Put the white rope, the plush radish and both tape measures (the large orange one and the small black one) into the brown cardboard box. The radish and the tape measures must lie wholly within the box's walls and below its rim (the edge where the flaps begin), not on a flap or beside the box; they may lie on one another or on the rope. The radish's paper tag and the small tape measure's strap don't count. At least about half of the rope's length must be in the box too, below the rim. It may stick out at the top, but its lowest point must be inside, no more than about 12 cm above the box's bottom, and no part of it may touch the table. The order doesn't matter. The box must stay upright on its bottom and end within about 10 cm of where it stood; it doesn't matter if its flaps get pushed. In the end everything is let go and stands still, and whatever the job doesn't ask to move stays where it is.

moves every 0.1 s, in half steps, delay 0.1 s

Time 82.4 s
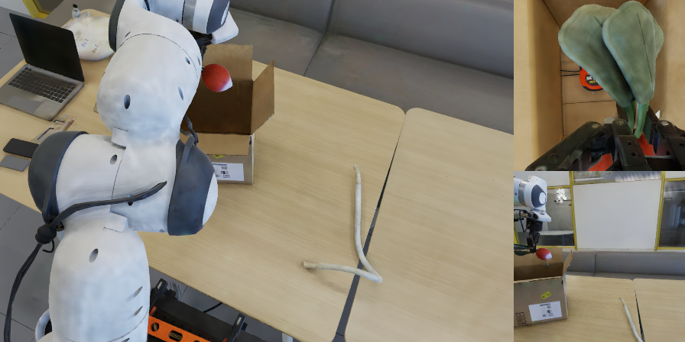C558 R463670434475596509510494599017e464599308

R502596501
R501596498
R501596498
R501588498
R499590497
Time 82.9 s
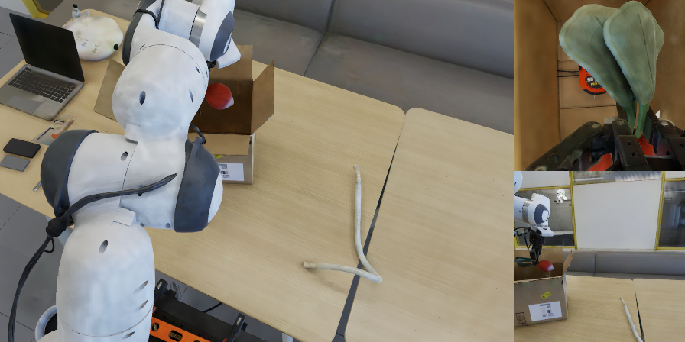C558 R463688434474596508510495599016e465602311

R499592497
R499586497
R498590499
R498592499
R498588499
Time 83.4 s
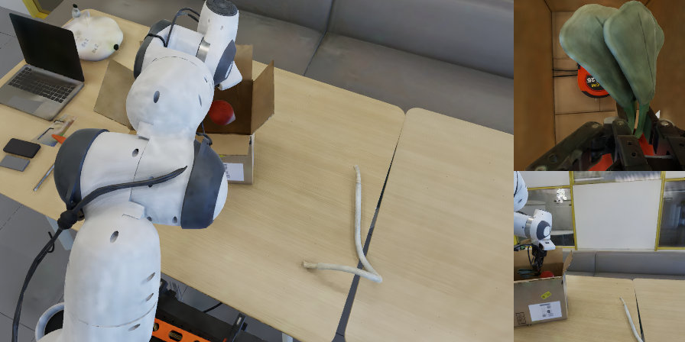C558 R463704434474596508510495599016e466605314

R498590499
R498592499
R497586501
R497588501
R497588501
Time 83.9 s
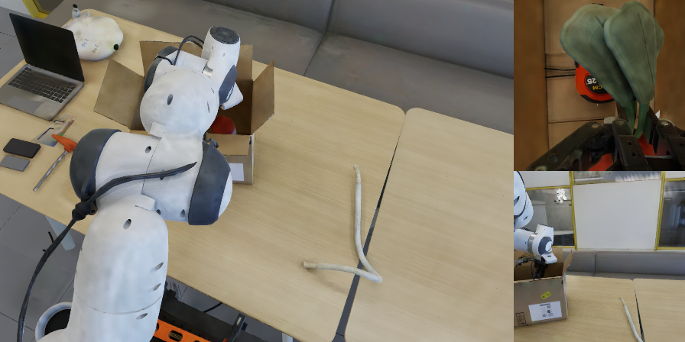C558 R463722433474596508510495599016e467611318

R497582501
R497560501
R499548502
R498540504
R498536504
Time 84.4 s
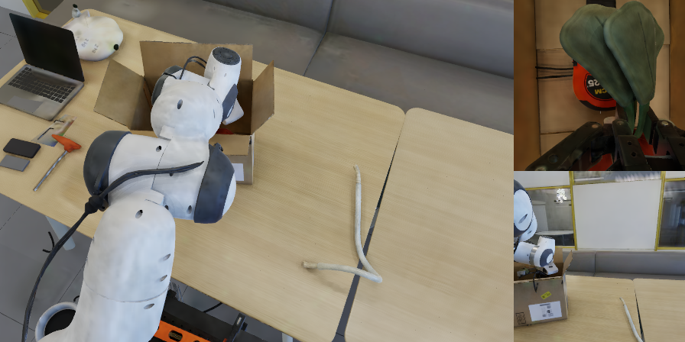C558 R463735433474596508511495599016e468617322

R498532506
R498528506
R499524506
R499522508
R499520508
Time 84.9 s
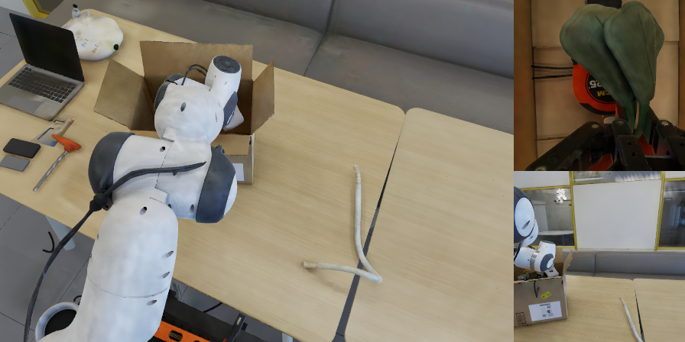C558 R463741433474596508511495599016e468620323

R499520508
R498516510
R498510510
R498506510
R501502509
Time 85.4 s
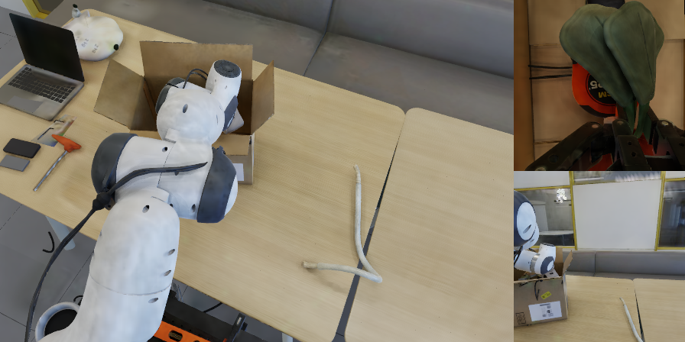C558 R463744432474596508511495599016e468622324

R501500509
R499500508
R499500508
R498502506
hold
hold
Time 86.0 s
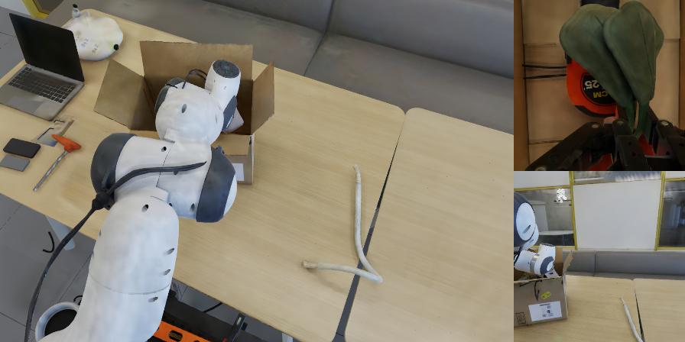C558 R463744434475596510511493599016e468622324

hold
R500500496
R500498496
R500498496
R500498496
R500498496
R499498497
R499496497
R501496498
R501496498
R501496498
R501496498
R501496498
R499496497
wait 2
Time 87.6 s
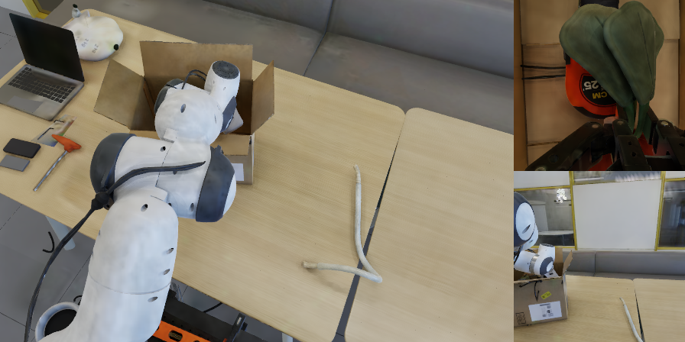C558 R463744434475596510511492599016e468622325

R501500498497500501540
R501500498497500501540
R501500498497500501540
R501500498497500501536
R501500498497500501527
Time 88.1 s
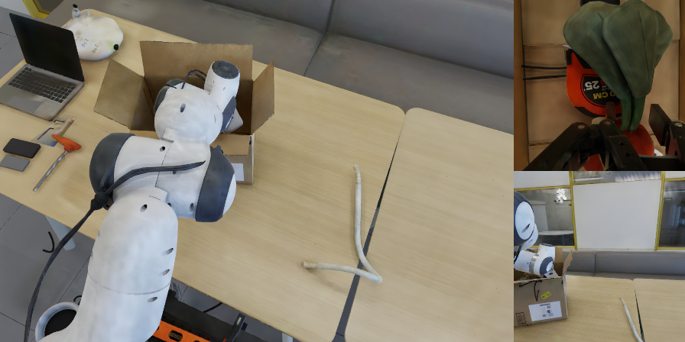C558 R463744434475596510511492599040e468622324

R500500500497500501518
R500500500500500500509
hold
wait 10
R499472502
R499444502
